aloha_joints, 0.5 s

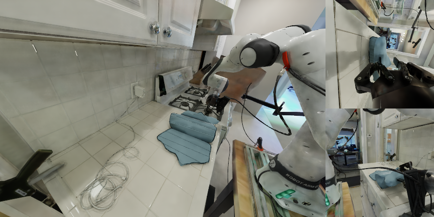R joints -19 40 -37 -107 49 62 -86, 363 -179 104, -3 97 -24, -15 23 96, 49. Camera 361 480 455, 39 -77 -51, -87 -49 7
[-0.328, 0.697, -0.643, -1.871, 0.856, 1.075, -1.506, 0.56]

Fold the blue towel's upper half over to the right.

[-0.369, 0.726, -0.644, -1.794, 0.848, 1.028, -1.497, 1.00]
